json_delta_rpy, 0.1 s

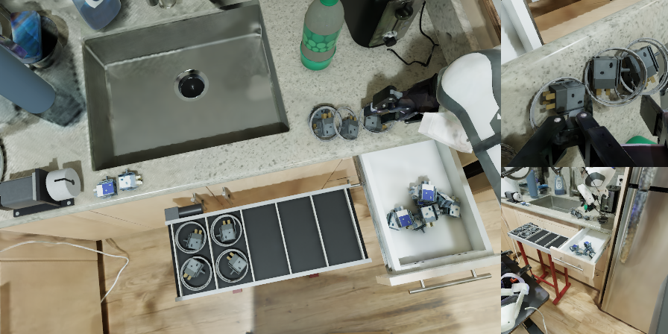R 752 -74 90, 9 54 -83, 15 82 55, 52. Camera 444 181 850, 26 5 -97, -4 -100 -6

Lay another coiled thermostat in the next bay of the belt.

{"arm": {"position": {"x": -2.0, "y": 2.1, "z": -1.8}, "rotation": {"roll": -0.4, "pitch": 0.1, "yaw": 0.1}, "grip": 0.58}}
